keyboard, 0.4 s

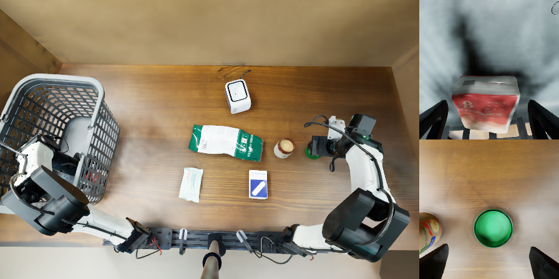R 408 802 266, 3 94 33, 100 0 -9, 89. L -452 840 171, 19 98 -7, 36 0 93, 80. Camera 898, -1 94 35, 100 1 0

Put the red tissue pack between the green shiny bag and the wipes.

L> a2 f8 w3 x1
